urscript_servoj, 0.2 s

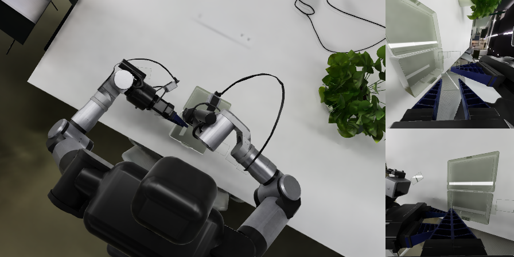R joints -59 -25 53 -105 -54 79 -11, 328 86 142, 17 41 -90, 0 -91 -42, 1. L joints -14 37 -8 -88 102 82 89, 297 99 135, 0 -91 -42, 0 -42 91, 44. Camera 108 -56 1491, 14 9 -99, 48 -88 -1
servoj([-1.0246, -0.4425, 0.9324, -1.8254, -0.9348, 1.3714, -0.1858]) # right
rq_move(252) # right
servoj([-0.2415, 0.6488, -0.1420, -1.5298, 1.7820, 1.4254, 1.5540]) # left
rq_move(147) # left

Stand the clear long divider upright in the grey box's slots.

rq_move(255) # right
servoj([-0.2407, 0.6506, -0.1396, -1.5256, 1.7835, 1.4273, 1.5578]) # left
rq_move(103) # left
